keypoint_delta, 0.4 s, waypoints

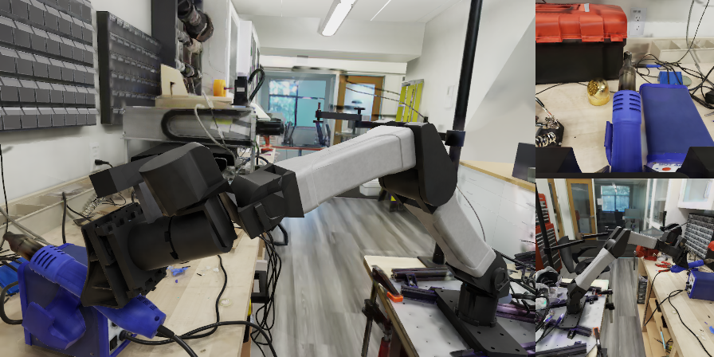R -201 237 385, -91 36 22, 22 -5 97, 34. Camera 383, 1 20 98, 100 -5 0

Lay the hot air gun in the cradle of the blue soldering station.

R494511495507492535493496469
